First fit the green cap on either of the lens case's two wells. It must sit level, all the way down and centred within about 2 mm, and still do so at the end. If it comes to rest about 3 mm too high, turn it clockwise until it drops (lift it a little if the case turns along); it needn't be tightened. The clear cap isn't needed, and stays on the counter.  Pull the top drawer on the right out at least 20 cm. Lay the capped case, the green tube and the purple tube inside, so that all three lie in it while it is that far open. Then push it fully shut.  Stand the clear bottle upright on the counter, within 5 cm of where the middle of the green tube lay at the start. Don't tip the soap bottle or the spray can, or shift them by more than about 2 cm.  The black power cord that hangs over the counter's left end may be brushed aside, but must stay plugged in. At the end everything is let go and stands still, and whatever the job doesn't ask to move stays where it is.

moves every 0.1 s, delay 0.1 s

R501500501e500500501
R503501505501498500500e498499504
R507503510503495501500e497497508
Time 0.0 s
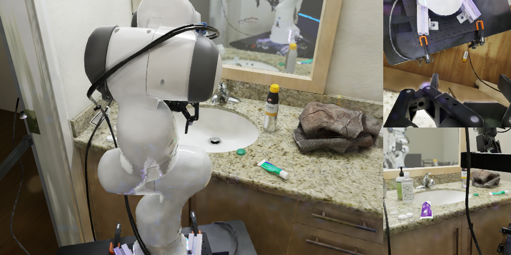C532 R485656499485594469401488512088e487558404

R512505518504492502500e494495515
R519508525506489502500e492493522
R525510531507486502500e490491529
R530511537507483502500e490490536
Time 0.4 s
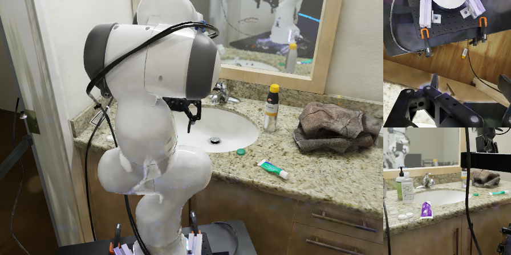C532 R488658502485595473401485503088e486558407

R534512541508481501500e490489542
R538515545508478501500e492490547
R542517546508476501500e494491551
R546520547508474501500e497492554
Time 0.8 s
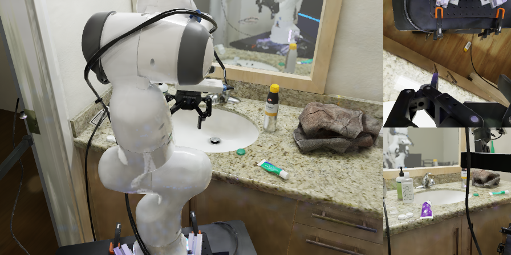C532 R495661511487597478402484487088e484555414

R550522547508473500500e500495556
R552524546508472500500e504497556
R553526545508471499500e507499556
R554527543508471499500e511502555
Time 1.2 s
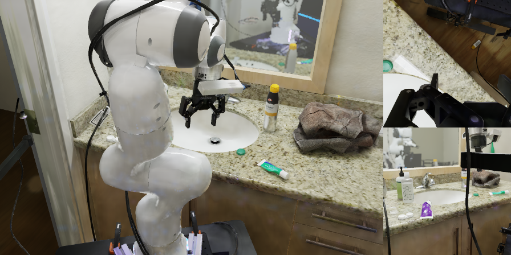C532 R510668524491599486411486457088e483554429

R554528540508471499500e514504553
R553528537507471499500e517506550
R551528534507472498500e519508547
R548527532506474498500e520510543
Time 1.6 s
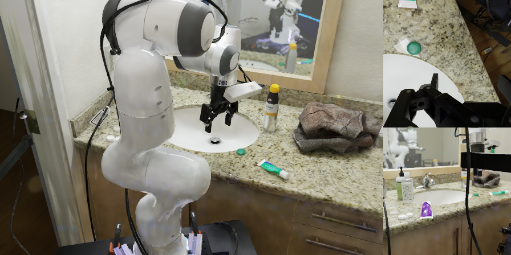C532 R525677534495600492427491433088e486554442

R545526529506476498500e521510539
R541524525505478498500e520511534
R537521522504481498500e519511529
R531517519504484499500e518510524
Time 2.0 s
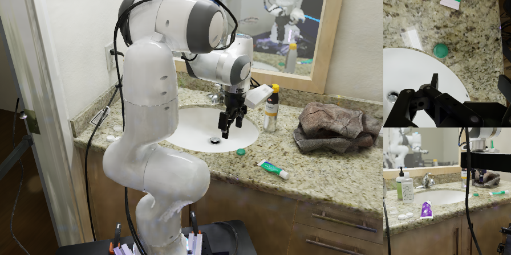C532 R537685540498600496444496417088e491557452

R525512517503487499500e515508518
R518507514503490499500e511506513
R512503511502494499500e507504508
R507500509502496499500
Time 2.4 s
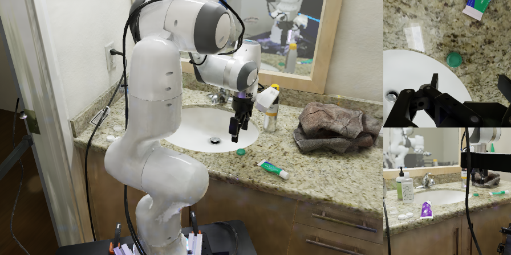C532 R543689543499600498454498411088e495559457

R505498508
R504498507
R505498507
R505498506
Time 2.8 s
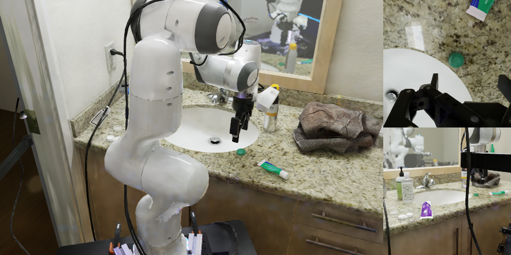C532 R543690543499600499456499410088e496559457

R505499505
R503500503
R502501502
hold
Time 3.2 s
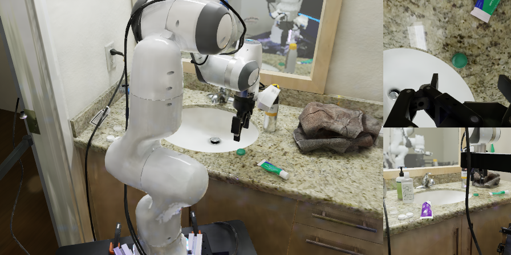C532 R544689545500600500457500410088e496559458

hold
hold
hold
hold
R501512500500500500460
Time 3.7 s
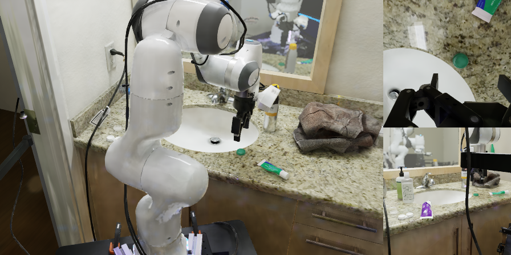C532 R545690545500600500457500410088e496559458

R502523501500500500460
R503531501500500500461
R502527500500500500471
R502524499499500500481
